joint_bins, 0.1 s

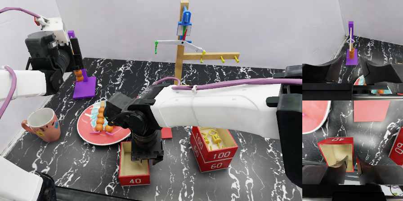R joints 68 119 93 -54 16 54, 182 80 49, 32 6 -94, 20 -98 1, 31. L joints 8 80 45 27 -10 -1, 433 396 207, 94 31 -15, 31 -95 0, 61. Camera -106 12 552, 72 13 -68, 16 -99 -2

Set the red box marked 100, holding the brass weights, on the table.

128 127 133 122 128 128 86 128 128 128 128 128 128 176
